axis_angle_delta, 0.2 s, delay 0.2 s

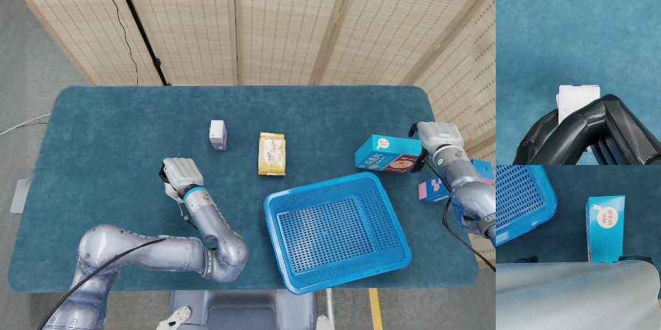R 528 -459 189, 0 12 -99, 98 -18 -3, 99, tips -12 72 136, -19 157 139, -24 80 87, -36 83 68, -53 81 63. L 439 177 139, -5 29 -96, 96 26 3, 38, tips 2 92 120, 19 125 141, 23 76 89, 35 81 71, 51 82 61. Camera 220 -12 840, 38 0 -93, 2 -100 1

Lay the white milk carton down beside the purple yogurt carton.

right position: -4.0 0.1 -0.4; rotation: 0.83 0.10 -0.54 18.4; gripper: 10.5; thumb: 0.0 0.1 0.0; index: 0.0 -0.1 0.0
left position: 1.4 -3.3 -0.7; rotation: -0.90 -0.44 0.04 17.8; gripper: 0.0; thumb: 0.0 0.0 0.0; index: 0.0 0.1 0.0
